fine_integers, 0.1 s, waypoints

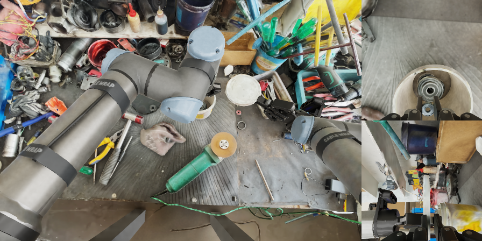R 551 -267 145, 51 86 0, -1 0 -100, 13. L 571 -69 113, 2 -3 -100, 6 -100 3, 17. Camera 305 -19 793, 26 1 -97, 3 -100 0
55132,-26708,14534,-15304,4276,-4179,1281,57078,-6925,11276,31143,878,267,1727

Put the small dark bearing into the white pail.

55068,-26696,14477,-15248,4307,-4073,12,57068,-7815,7946,31127,1265,251,0
